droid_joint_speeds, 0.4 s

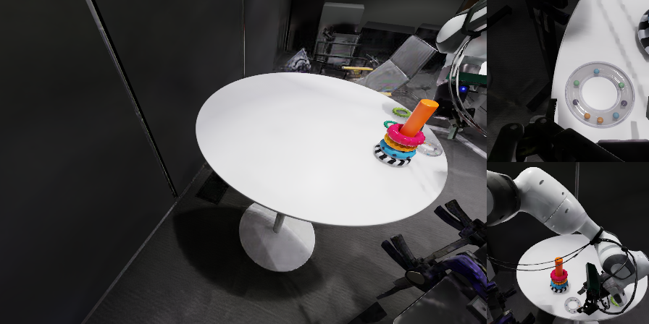R joints -26 55 -11 -79 17 91 7, 464 -270 43, -44 49 -75, 75 66 -1, 88. Camera 281 530 447, 62 -31 -73, -43 -90 1

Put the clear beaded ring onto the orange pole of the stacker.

[0.00, 0.01, 0.00, 0.01, -0.01, 0.00, 0.00, 0.00]
